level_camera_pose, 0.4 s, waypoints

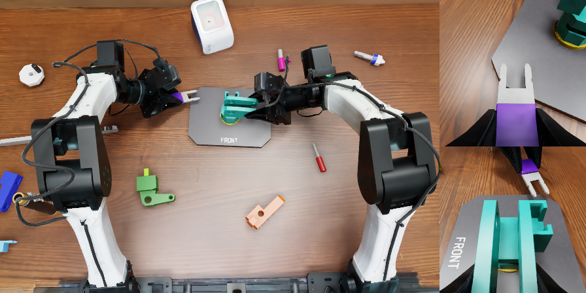R 74 827 370, -87 50 3, 3 1 100, 37. L -111 846 407, 72 66 21, 34 -9 -93, 29. Camera 896, 0 95 31, 100 0 0
R519707343413550503503501600037 L472712352572566521534491407029

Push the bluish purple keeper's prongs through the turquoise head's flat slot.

R521714342418558502506504600000 L478711347585552503504499400000
